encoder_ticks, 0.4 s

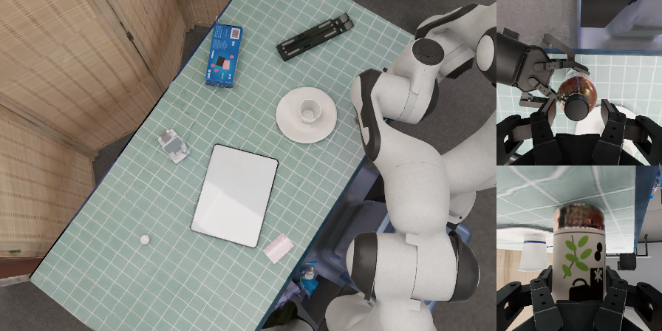R joints -44 19 -11 -151 58 101 -38, 279 -330 80, 38 87 -32, -91 40 0, 56. L joints -40 23 -26 -104 12 124 63, 281 -323 194, -1 0 -100, -2 100 0, 55. Camera 388 215 1371, 10 -14 -99, -84 -55 0
1544,2266,1926,326,2705,3194,1614,56,1597,2311,1747,865,2180,3458,2763,55

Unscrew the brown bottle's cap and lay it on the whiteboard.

1544,2265,1927,326,2705,3195,1615,16,1598,2308,1747,862,2181,3460,2759,2
